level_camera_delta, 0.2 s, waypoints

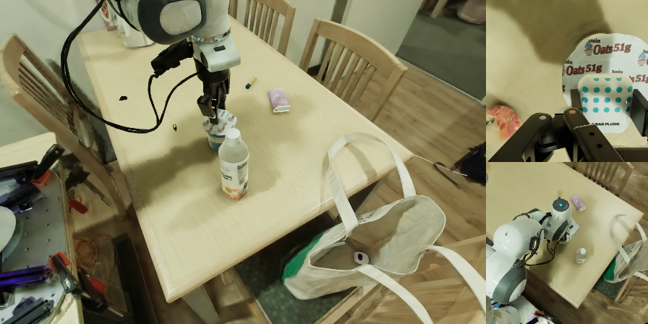R -66 432 507, 1 100 0, 33 0 94, 44. Camera 556, 0 78 63, 100 0 0

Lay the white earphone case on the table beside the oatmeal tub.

R498495500500500501460
